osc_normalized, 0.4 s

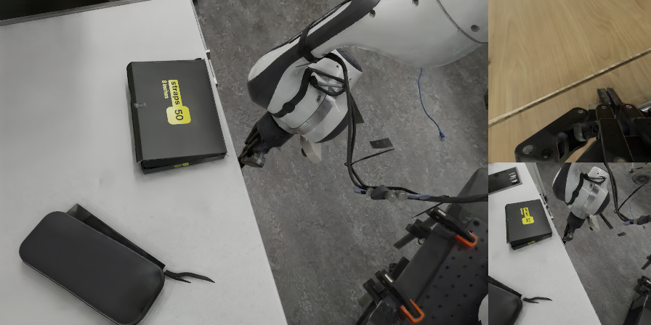R 609 75 -127, 30 49 -82, -59 77 24, 0. Camera 313 380 632, 33 -36 -87, -73 -68 0

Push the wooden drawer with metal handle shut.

[-0.050, -0.076, 0.019, 0.000, 0.000, 0.000, 1.00]
